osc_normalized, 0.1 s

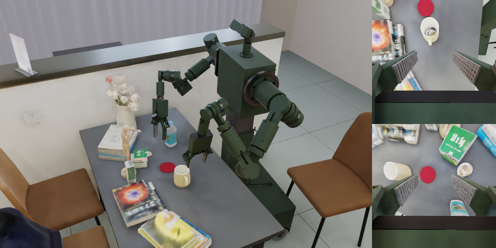R 479 -25 159, 15 34 -93, 35 -90 -28, 70. L 400 313 219, 2 -26 -97, -100 -8 0, 76. Camera 872 1471 1302, -28 -78 -56, -94 34 0

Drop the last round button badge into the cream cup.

[0.096, -0.070, -0.157, -0.072, -0.067, 0.111, -0.70, 0.000, 0.000, 0.000, 0.000, 0.000, 0.000, -0.79]
